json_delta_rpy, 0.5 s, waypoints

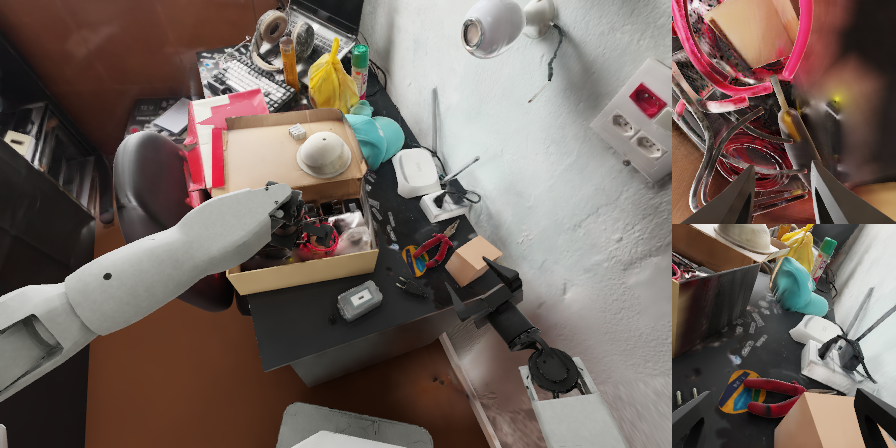R 450 -150 156, 80 56 -19, 59 -71 38, 88. L 504 254 109, 23 16 -96, -97 10 -21, 35. Base. Head 10 59. Camera 150 70 790, 50 9 -86, 17 -98 0

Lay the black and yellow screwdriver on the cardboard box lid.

{"right": {"position": {"x": -11.0, "y": -52.7, "z": -40.0}, "rotation": {"roll": 9.6, "pitch": 3.4, "yaw": 0.8}, "grip": 0.99}, "left": {"position": {"x": -2.0, "y": -0.3, "z": -2.0}, "rotation": {"roll": 0.1, "pitch": -0.5, "yaw": 0.2}}, "base": {"forward": 0.0, "left": 0.0, "turn_left": 0.1}}
